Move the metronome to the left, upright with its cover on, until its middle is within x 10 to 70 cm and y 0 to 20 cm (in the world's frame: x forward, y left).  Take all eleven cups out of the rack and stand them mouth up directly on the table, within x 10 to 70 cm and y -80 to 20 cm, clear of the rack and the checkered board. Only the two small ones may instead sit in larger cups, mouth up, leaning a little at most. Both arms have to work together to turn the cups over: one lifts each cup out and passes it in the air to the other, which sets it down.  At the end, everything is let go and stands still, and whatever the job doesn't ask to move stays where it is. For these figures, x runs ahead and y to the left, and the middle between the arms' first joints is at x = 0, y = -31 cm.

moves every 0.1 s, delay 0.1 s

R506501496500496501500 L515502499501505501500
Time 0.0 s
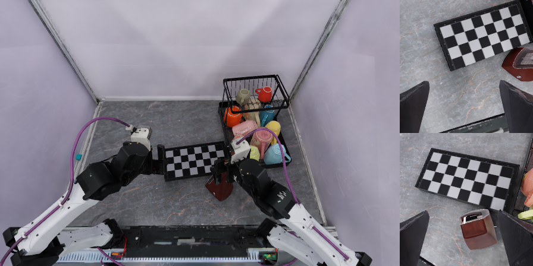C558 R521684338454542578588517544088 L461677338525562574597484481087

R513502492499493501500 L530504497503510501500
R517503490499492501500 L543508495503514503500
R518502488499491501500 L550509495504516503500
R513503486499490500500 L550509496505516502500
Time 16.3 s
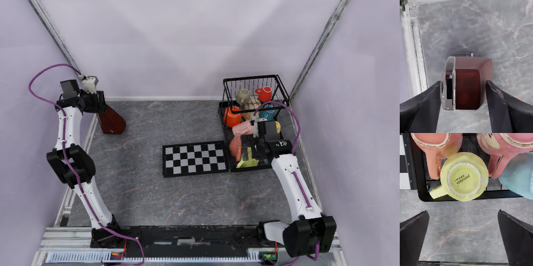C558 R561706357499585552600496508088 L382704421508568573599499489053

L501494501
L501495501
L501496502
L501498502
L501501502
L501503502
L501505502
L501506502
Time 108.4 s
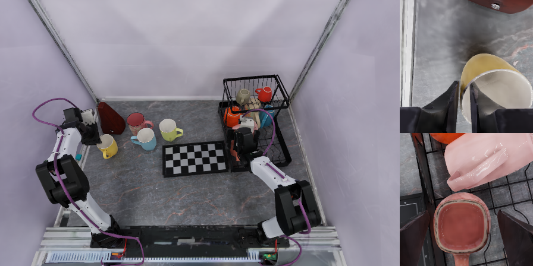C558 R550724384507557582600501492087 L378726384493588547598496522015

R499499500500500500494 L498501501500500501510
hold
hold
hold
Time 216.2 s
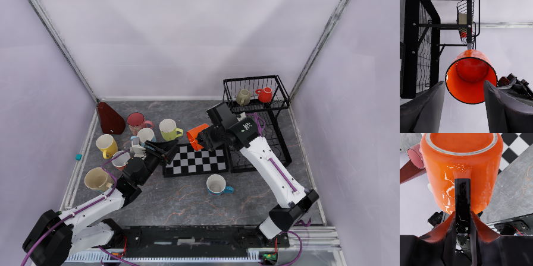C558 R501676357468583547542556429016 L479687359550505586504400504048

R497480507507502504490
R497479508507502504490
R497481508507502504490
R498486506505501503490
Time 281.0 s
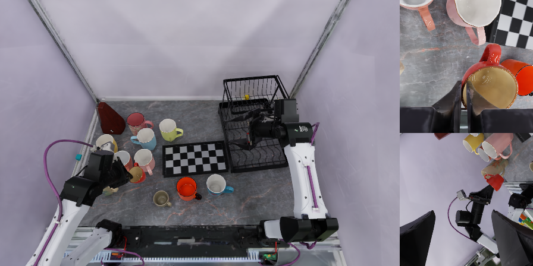C558 R526660357429556542517572433072 L431703330509581558591470527006

L475545479491501521495
L483541487494501514495
L490534494497501508495
L494534497499502505495
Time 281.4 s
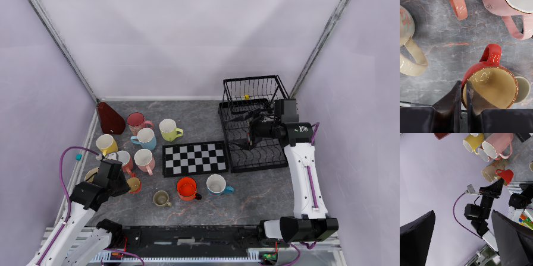C558 R526660357429556542517572433072 L426716325496585552595487529006

L497530497498502504495
L497523496498502504495
L496518495497502504495
L495515493497502504495
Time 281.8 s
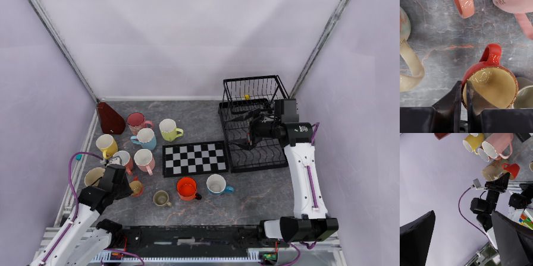C558 R526660357429556542517572433072 L426725325495585552595488528006

L494514491496502504495
L494513490495501504495
L494513489495501504495
L494513489495501504495
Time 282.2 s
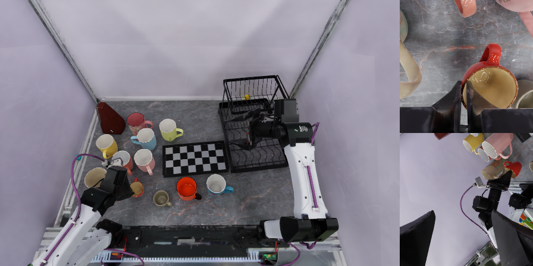C558 R526660357429556542517572433072 L425728325495585552595488528006

L493514488494501504495
L494510489495501504495
L494507491495501504495
L495505491496502504495
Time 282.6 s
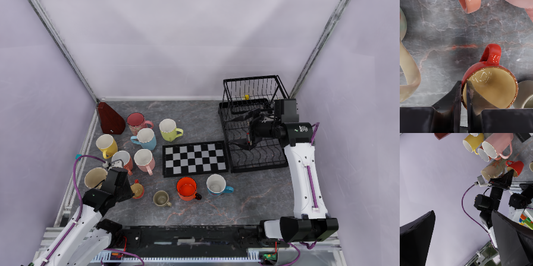C558 R526660357429556542517572433072 L425731324495586551595489528006

L494505491496501504495
L494505491495501504495
L494506490495501504495
L494506490495501504495
L495505491495501504495
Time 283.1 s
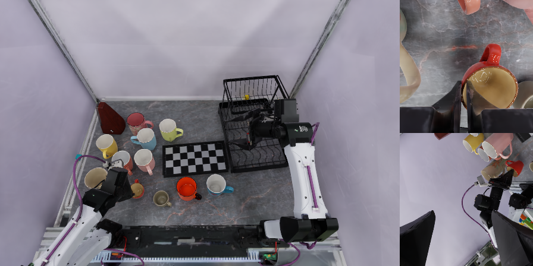C558 R526660357429556542517572433072 L425731324495586551595489528006

L496505491496501503495
L497503494497501502495
L499501497
hold
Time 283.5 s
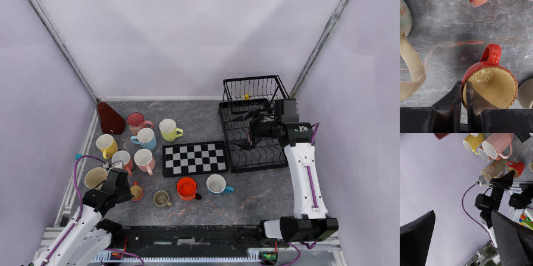C558 R526660357429556542517572433072 L424732322493587549596493527006

hold
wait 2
L505500499501498499495
L509501497501497499495
L512503496501497499495
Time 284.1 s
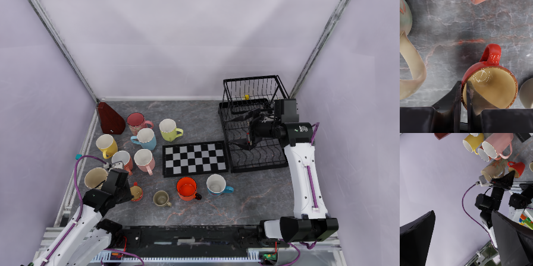C558 R526660357429556542517572433072 L424732322493587548596493526006

L511506496500497499495
L505507498500496499495
L502508499500497499495
L500508501501497499495
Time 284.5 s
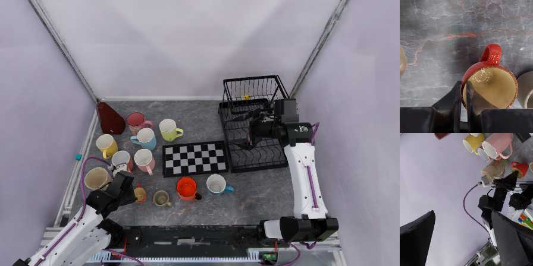C558 R526660357429556542517572433072 L428733320494587549597493525006

L501507502501497499495
L502504504502497498495
L502502506503497498495
L503501506503498498495
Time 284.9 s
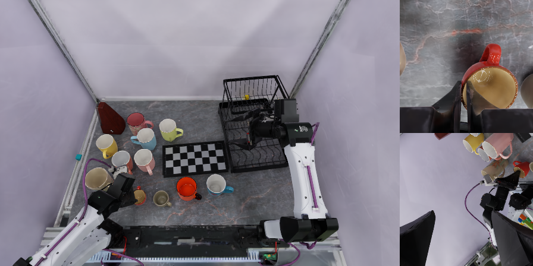C558 R526660357429556542517572433072 L427735319493588547597495525006

L502500506503498498495
L503499506503498498514
L503498506503498498507
L502498506503498498506
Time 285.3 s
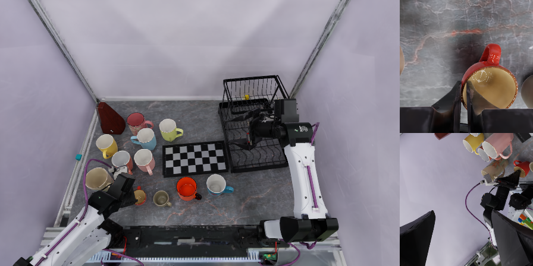C558 R526660357429556542517572433072 L427736319493588547597494525011

L502499505502498498500
L501499504
L501500502
hold
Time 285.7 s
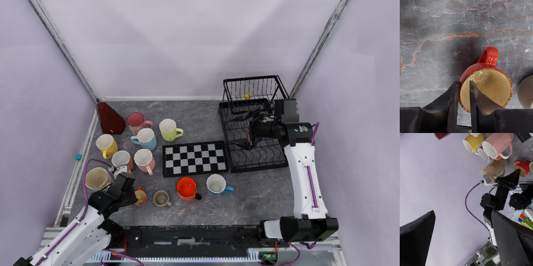C558 R526660357429556542517572433072 L428736320494587549596493526013

L500500500500499500507
L500501500500499500507
L500501499500500500506
hold
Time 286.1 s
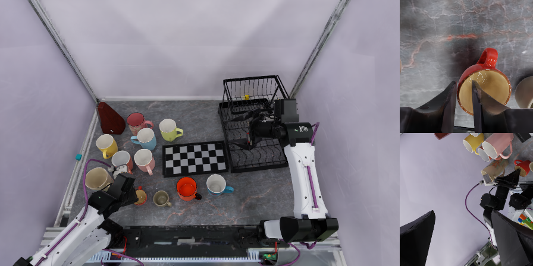C558 R526660357429556542517572433072 L428735321494587549596491527019

L498501499
hold
L497490495497500502500
L494480490495499503500
L495462489496499503500
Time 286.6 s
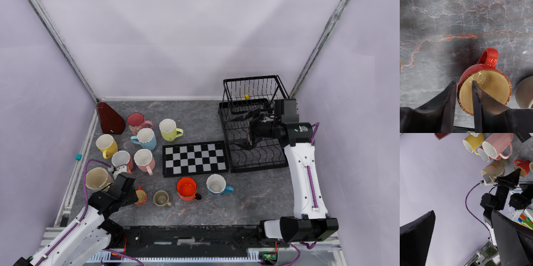C558 R526660357429556542517572433072 L428735320493587549596492527020

L498447490497498502500
L502444489498498502500
L504448486498498502500
L505459486498499502500
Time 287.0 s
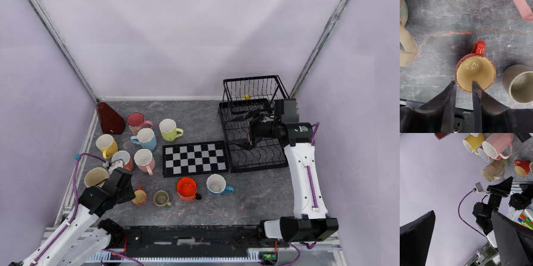C558 R526660357429556542517572433072 L429720320494586550596491527020

L505465489498500501500
L501477492
L498486494
L496494495
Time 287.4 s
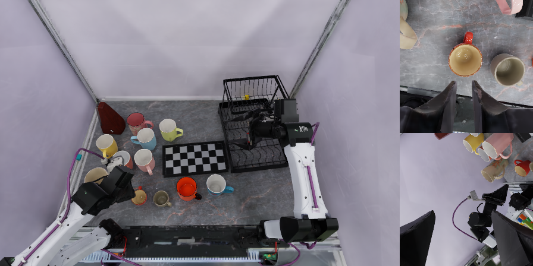C558 R526660357429556542517572433072 L432711318495586550596490526020

L496495495
L498495497
L498495498
L499496499
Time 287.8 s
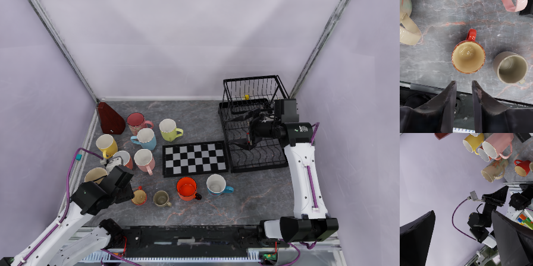C558 R526660357429556542517572433072 L431710317494587549596492527020

hold
hold
hold
hold
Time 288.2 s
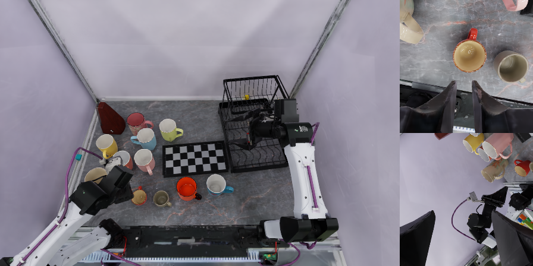C558 R526660357429556542517572433072 L431710317493587548596492527020

hold
hold
hold
hold
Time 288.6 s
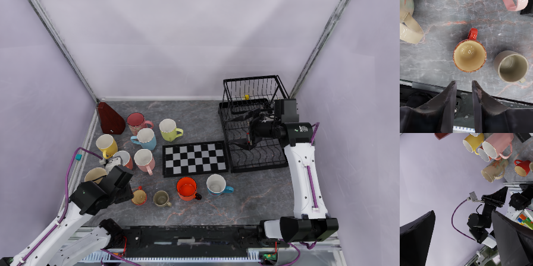C558 R526660357429556542517572433072 L431710317493587548596492527020

hold
hold
hold
hold
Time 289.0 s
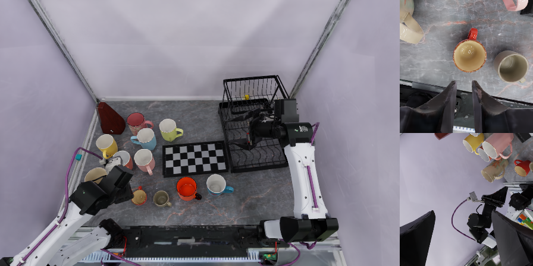C558 R526660357429556542517572433072 L431710317493587548596492527020

hold
hold
hold
hold
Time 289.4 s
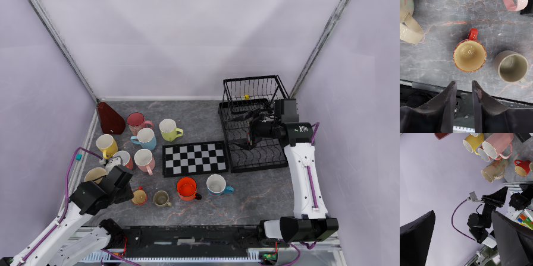C558 R526660357429556542517572433072 L431710317493587548596492527020

done
